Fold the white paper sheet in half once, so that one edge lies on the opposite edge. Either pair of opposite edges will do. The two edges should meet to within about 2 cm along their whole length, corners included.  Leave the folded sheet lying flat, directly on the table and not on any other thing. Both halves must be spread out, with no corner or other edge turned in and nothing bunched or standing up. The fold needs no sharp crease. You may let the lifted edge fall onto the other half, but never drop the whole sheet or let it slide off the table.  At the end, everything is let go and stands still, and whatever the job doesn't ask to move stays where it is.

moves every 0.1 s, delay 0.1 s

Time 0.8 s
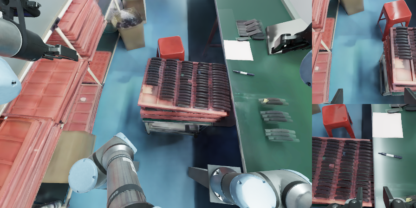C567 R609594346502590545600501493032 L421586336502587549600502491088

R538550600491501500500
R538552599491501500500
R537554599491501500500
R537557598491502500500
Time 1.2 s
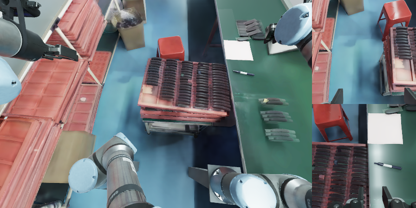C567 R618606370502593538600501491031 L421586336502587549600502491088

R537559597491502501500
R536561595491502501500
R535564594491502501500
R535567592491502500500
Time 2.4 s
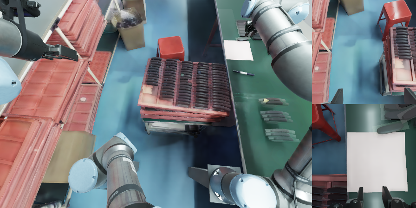C567 R639649430503597522599500488031 L421586336502587549600502491088

R503507507
R502503504
R501502502
hold
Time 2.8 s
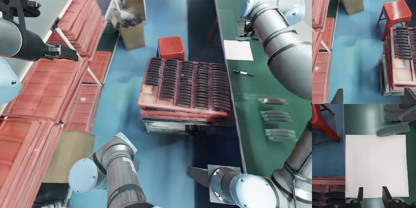C567 R640651433503597522599500488031 L421586336502587549600502491088

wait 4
R502508508
R505516516501500500500
R509532528502500500500
R511545538503500499500
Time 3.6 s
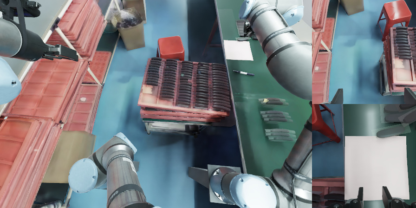C567 R640653435503597523599500488031 L421586336502587549600502491088

R513557544504499499500
R513566546504499499500
R512570545505499499500
R511572543505500500500
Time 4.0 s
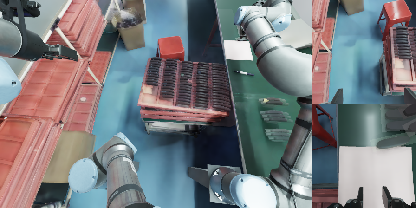C567 R643666444503597526599500488031 L421586336502587549600502491088

R509563536503500500500
R507553530
R505539524
R503528521
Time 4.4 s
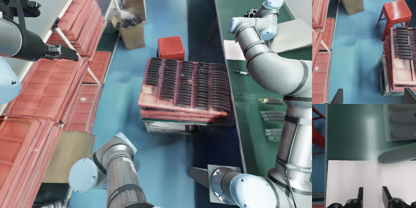C567 R645681454503596529599500489031 L421586336502587549600502491088

R503517521
R502510521
R502506523
R502503524
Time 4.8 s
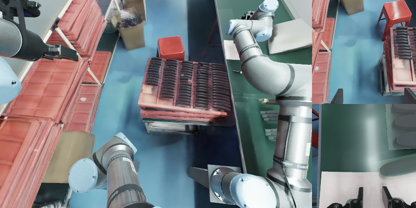C567 R646686459503596529599500489031 L421586336502587549600502491088

R502502518
R501501512
R500501507
R499501503
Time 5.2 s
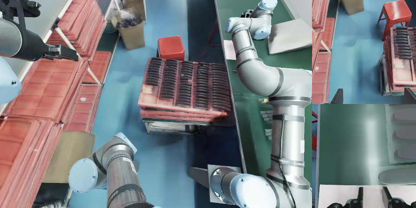C567 R647687464503596529599500489031 L421586336502587549600502491088

hold
hold
hold
hold
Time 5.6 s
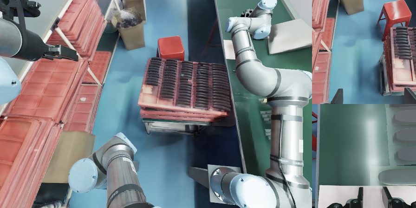C567 R647687464503596529599500489031 L421586336502587549600502491088

hold
hold
R498492495
R496483490499500500500
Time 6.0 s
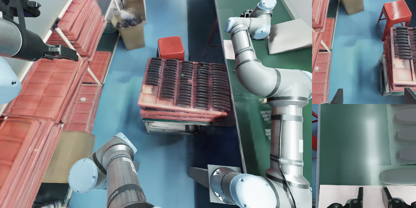C567 R646688464503596528599500489031 L421586336502587549600502491088

R484473480498500500500
R473467471497500500500
R459473463496500500500
R449479458495500500500
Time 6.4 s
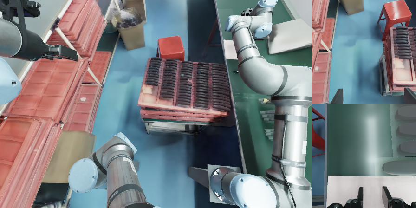C567 R643683460503596527599500489031 L421586336502587549600502491088

R446494458495500501500
R447506460495500501500
R458515469496500501500
R469519478
